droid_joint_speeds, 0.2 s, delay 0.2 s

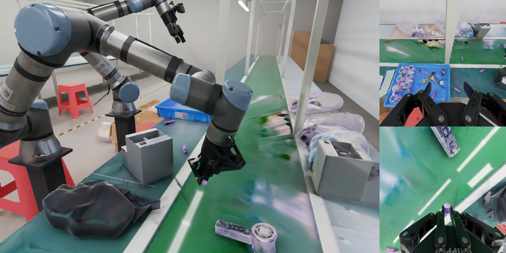R joints -85 -134 -67 -85 99 54, 687 -322 60, -29 14 -95, -74 -65 13, 18. L joints -43 -52 -110 -85 69 41, 372 363 440, 50 2 -86, 3 -100 -1, 88. Camera 835 -917 477, -29 89 -36, 95 31 1

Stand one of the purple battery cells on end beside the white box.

[0.24, 0.17, -0.18, 0.06, -0.56, 0.68, 1.00, 0.00, 0.00, 0.00, 0.00, 0.00, 0.00, 0.00]
